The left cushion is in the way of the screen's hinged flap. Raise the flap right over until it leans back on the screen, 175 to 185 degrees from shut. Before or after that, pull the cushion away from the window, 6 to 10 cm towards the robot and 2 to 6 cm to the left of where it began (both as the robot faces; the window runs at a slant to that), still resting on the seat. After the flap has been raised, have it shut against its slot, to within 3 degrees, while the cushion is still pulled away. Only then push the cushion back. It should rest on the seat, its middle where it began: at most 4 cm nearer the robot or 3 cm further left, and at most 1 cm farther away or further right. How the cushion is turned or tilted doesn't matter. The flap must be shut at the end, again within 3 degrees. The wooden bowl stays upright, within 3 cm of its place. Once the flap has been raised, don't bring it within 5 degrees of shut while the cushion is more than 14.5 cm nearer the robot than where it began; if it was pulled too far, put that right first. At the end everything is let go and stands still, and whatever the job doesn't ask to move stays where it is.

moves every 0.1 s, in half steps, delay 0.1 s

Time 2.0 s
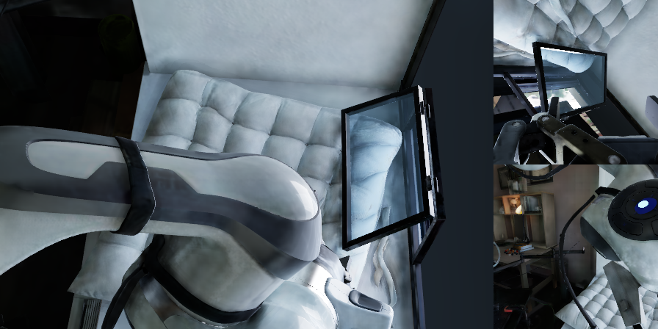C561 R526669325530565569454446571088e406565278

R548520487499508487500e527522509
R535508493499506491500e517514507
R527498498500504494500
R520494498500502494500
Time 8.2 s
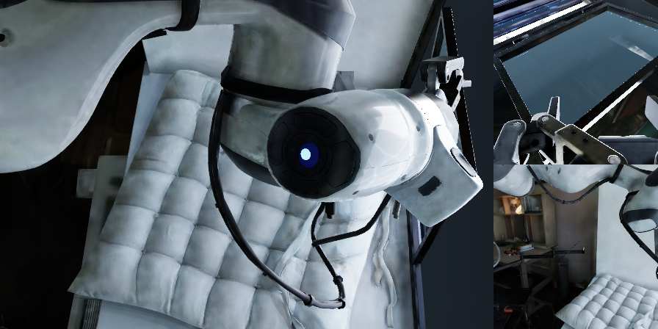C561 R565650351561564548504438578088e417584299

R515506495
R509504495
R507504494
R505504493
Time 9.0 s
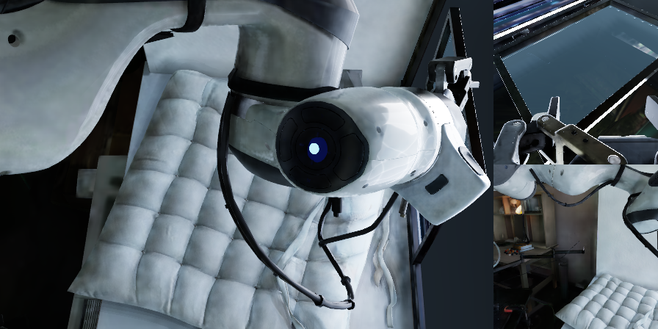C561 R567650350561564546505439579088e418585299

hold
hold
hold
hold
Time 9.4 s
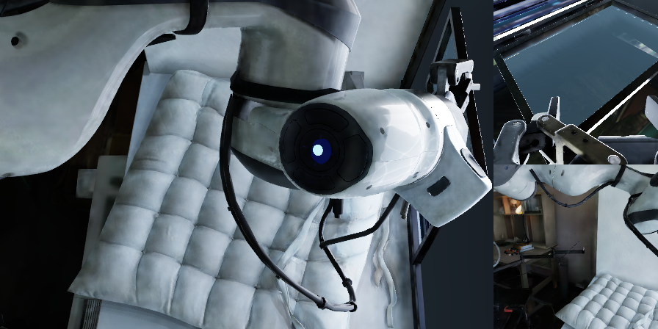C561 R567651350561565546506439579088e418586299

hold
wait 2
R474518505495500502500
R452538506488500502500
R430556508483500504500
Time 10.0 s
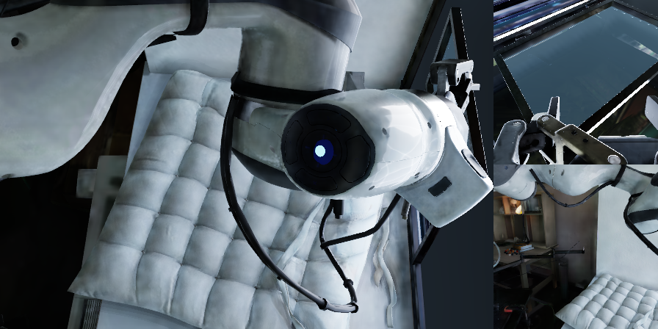C561 R566652351559566546505439579088e418586300

R436544502487502501500
R451550499486500503460
R465560495488500504460
R477576493487498505460
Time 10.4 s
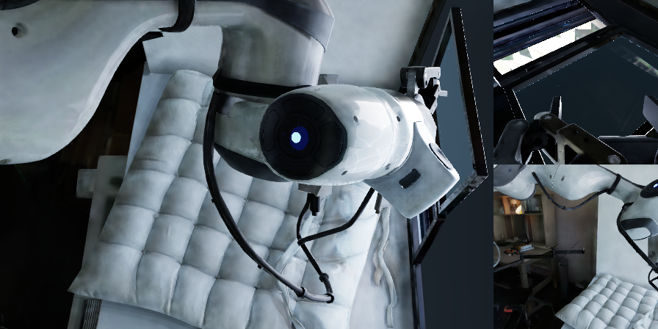C561 R560661354557570544506444583074e417586302

R484562491490500503460
R492570499488500504460
R498576506488498504460
R504586512488498504460
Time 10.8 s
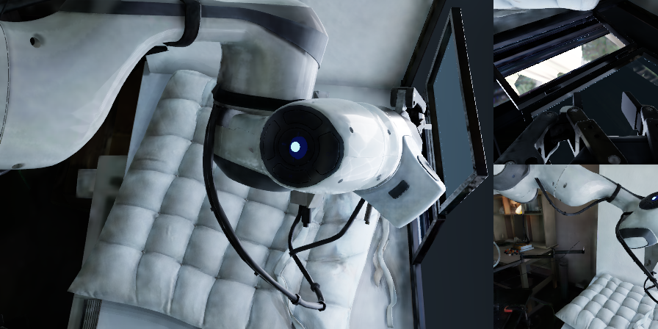C561 R558671354554573542507447585041e418588303

R506564511492498503463
R512568513492498503473
R514572514491498505483
R515576517491498505492
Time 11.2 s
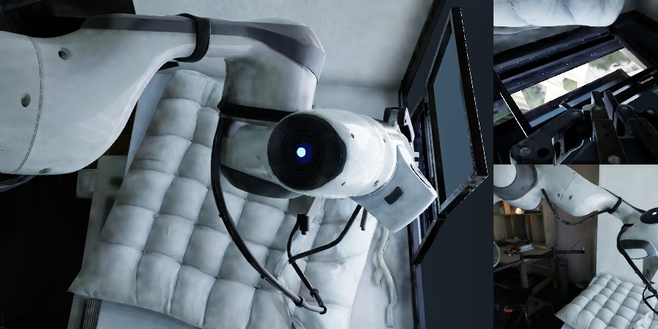C561 R558682355550577539507451587004e420594306

R514564514492498503500
R514558514493498501500
R514548514493498501500
R514540512495498502500
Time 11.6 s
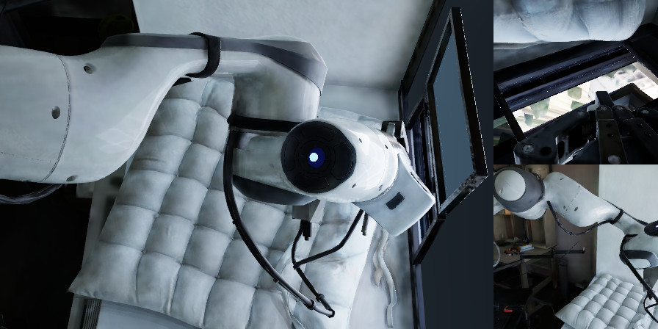C561 R558694357547580537507455589000e423603308

R513534512
R511528511496500500500
R510524508
R508520507
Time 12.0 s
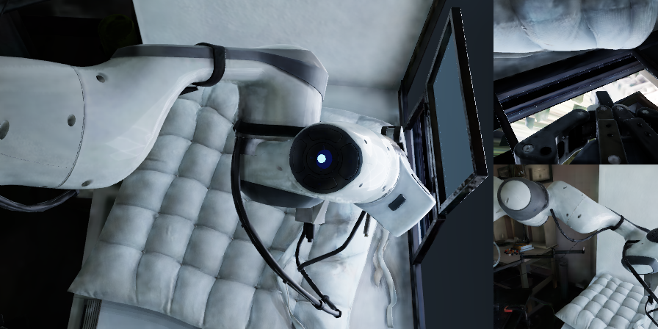C561 R559699358545581536507456590000e424608309

R508518507496500500500
R507518505
R507516505
R507512505
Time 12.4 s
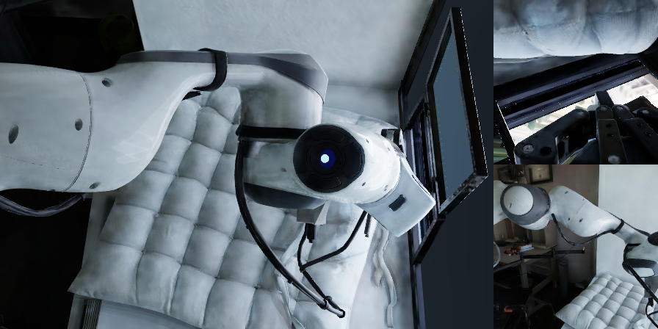C561 R560702359545582536507457590000e425611309

R505506504
R506500502
R504498502
R504498502
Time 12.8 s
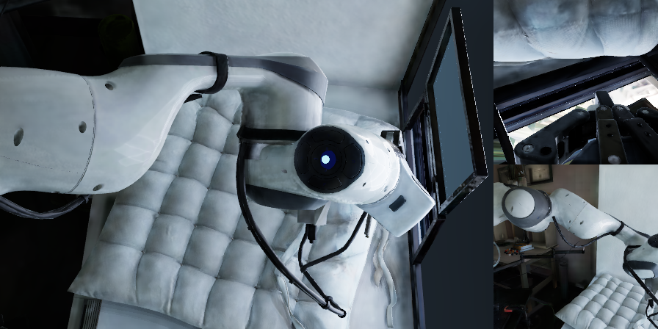C561 R560703359545582536507457590000e425612309

hold
hold
hold
hold
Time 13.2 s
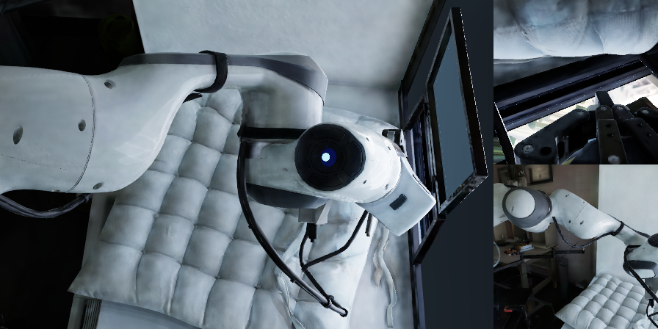C561 R560703359545582535507458590000e425613310

hold
hold
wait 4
R504524500
R511550500
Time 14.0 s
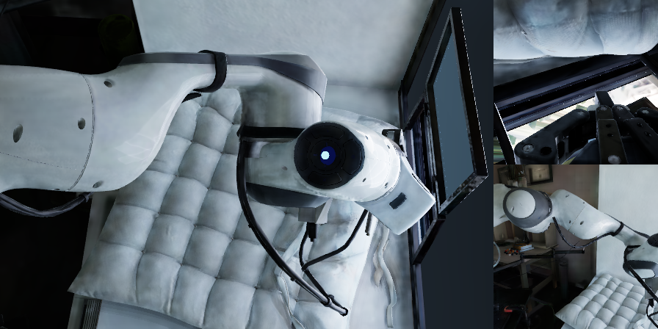C561 R560703359545582535507458591000e426614310

R516572498
R522586498
R526590500
R530586501
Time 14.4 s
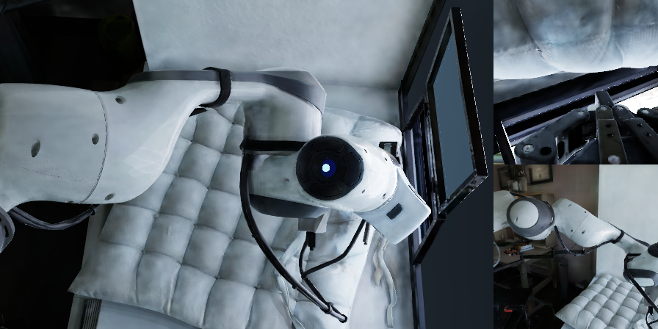C561 R561715358544583533507460591000e427622309

R503558503
R476530505
R450504506
R429492505
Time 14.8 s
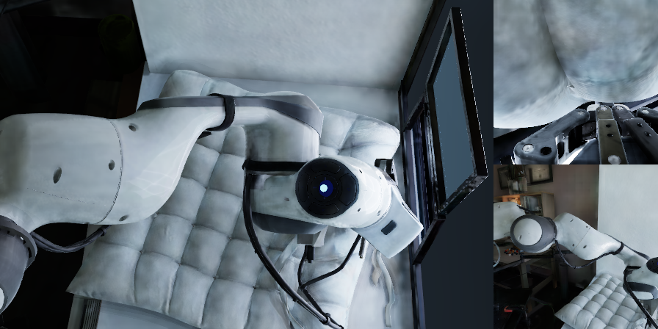C561 R561723358545583533508459591000e428629309

R413490501
R406490498
R407490495
R423490492
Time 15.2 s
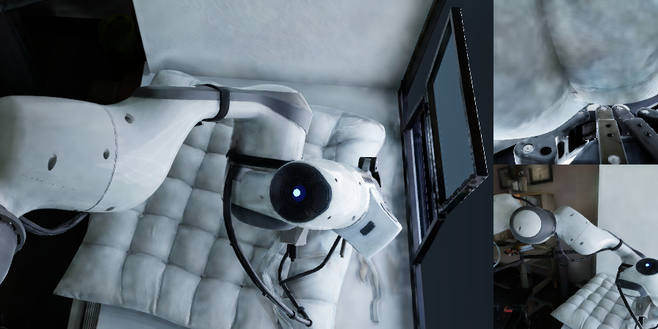C561 R555723360546581535507457590000e426622310

R431492489
R437492490
R442492489
R445492493
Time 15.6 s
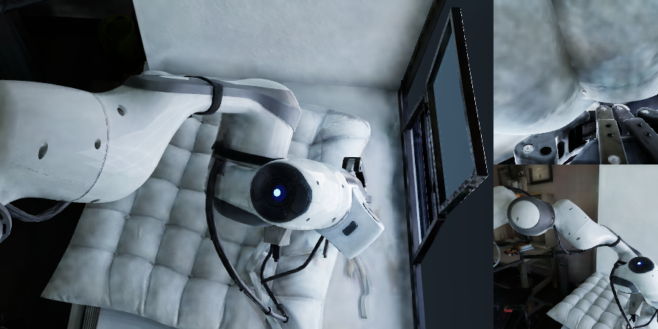C561 R548723359546582535508457590000e425615311

R447492493
R449492492
R449492492
R454492492
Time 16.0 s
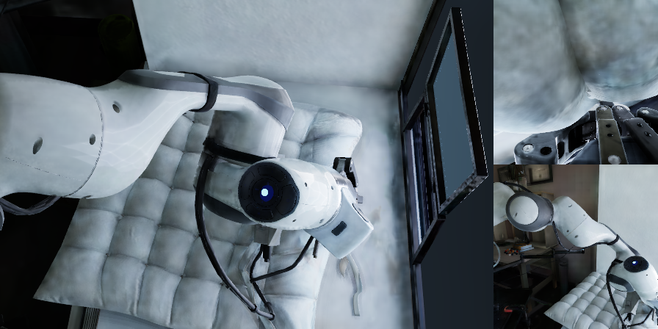C561 R545723359546582535508457590000e424613311

R460492492
R466492493
R471492492
R471492492
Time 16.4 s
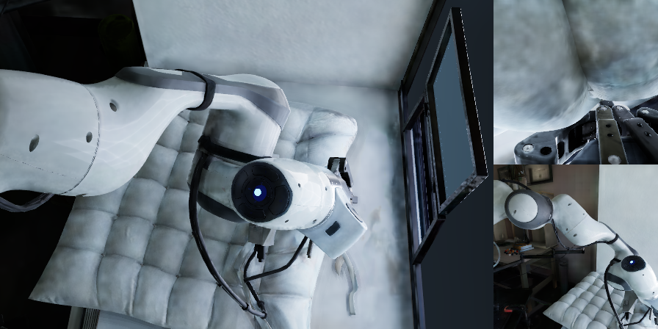C561 R543723359546582535508457590000e424610311

R473496493
R477500493
R482506491
R490508492
